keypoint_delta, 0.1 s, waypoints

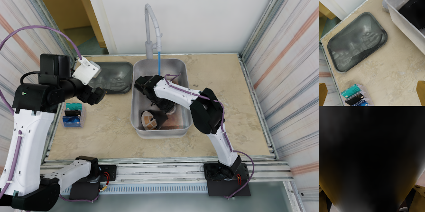R 19 774 465, 27 90 33, 65 8 -76, 77. L -266 510 386, 9 72 68, 82 33 -46, 91. Camera 849, -1 87 49, 100 1 0

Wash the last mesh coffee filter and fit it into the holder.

R500497500488498513509502489 L500499500505504496498501502
